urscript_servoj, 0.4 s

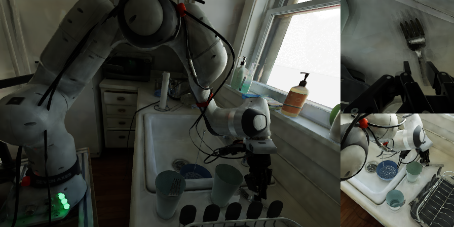R joints -12 35 -12 -103 -33 140 93, 597 -330 40, -6 -46 -89, 100 1 -8, 29. Camera 96 -463 490, 48 77 -42, 87 -48 12
servoj([-0.2014, 0.6058, -0.2143, -1.8032, -0.5731, 2.4457, 1.6292])
rq_move(170)

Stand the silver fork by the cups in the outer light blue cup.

servoj([-0.1893, 0.6489, -0.2251, -1.7820, -0.5718, 2.4568, 1.6891])
rq_move(168)
